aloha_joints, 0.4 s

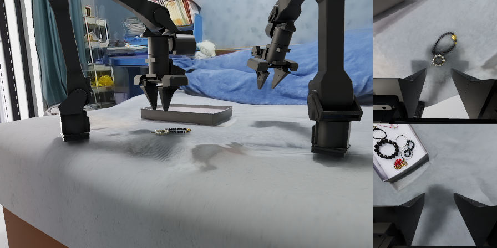R joints -51 98 79 -54 -10 -28, 362 -199 127, 25 23 -94, 67 -74 0, 59. L joints -10 83 55 -62 0 -22, 120 113 79, 0 0 -100, -59 -81 0, 51. Camera -605 -127 172, 96 21 -19, 22 -98 -1
[-0.172, 1.449, 0.959, -1.081, 0.003, -0.384, 0.59, -0.889, 1.711, 1.387, -0.947, -0.166, -0.488, 0.69]

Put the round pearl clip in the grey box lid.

[-0.207, 1.413, 0.927, -1.090, 0.003, -0.439, 0.61, -0.889, 1.711, 1.387, -0.947, -0.166, -0.488, 0.69]
